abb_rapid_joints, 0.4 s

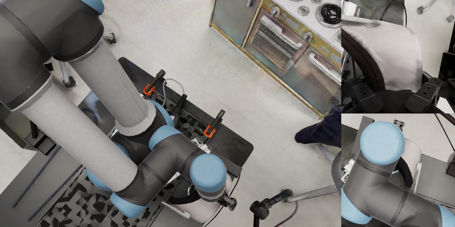R joints -206 -115 157 -142 -89 -97, 289 15 120, 17 -6 -98, 93 -31 18, 64. Camera 188 -81 1073, -8 30 -95, 96 27 0
MoveAbsJ [-205.9,-115.2,157.0,-141.9,-88.6,-97.2], vmax, fine, tool0;
g_MoveTo 64.4;

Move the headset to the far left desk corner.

MoveAbsJ [-206.0,-117.6,155.6,-137.9,-88.7,-97.4], vmax, fine, tool0;
g_MoveTo 24.4;
